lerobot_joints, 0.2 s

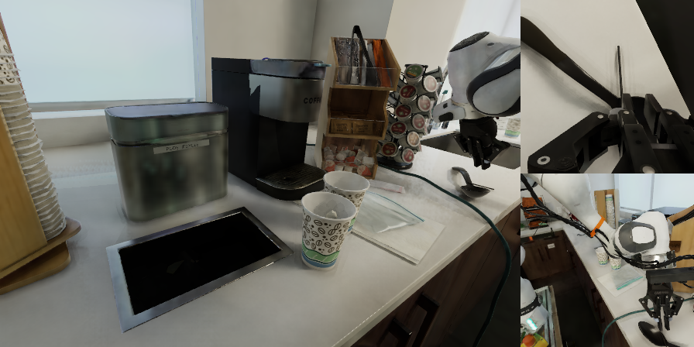R joints -12 12 -22 -123 -39 134 -73, 428 -400 95, -22 -49 -85, -92 40 1, 18. Camera 257 490 321, 73 -54 -41, -57 -82 5
{"j1.pos": -12.2, "j2.pos": 11.9, "j3.pos": -21.7, "j4.pos": -123.2, "j5.pos": -38.8, "j6.pos": 133.5, "j7.pos": -72.8, "grip.pos": 20}

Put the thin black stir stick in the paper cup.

{"j1.pos": -12.0, "j2.pos": 13.1, "j3.pos": -22.0, "j4.pos": -122.6, "j5.pos": -39.4, "j6.pos": 134.2, "j7.pos": -71.9, "grip.pos": 21}
